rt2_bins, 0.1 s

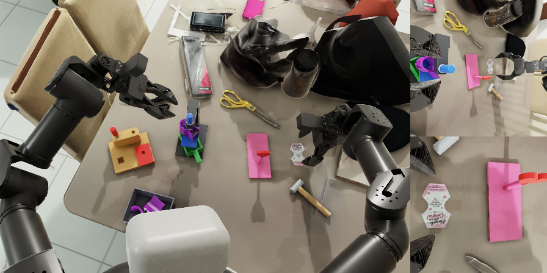R 527 -363 36, -2 31 -95, 100 5 0, 92. L 539 69 255, -5 -76 -64, -100 7 0, 36. Camera 32 -48 1164, 42 2 -91, 7 -100 1

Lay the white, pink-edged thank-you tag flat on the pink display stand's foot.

0 128 128 128 128 128 128 0 128 128 128 128 128 128 156
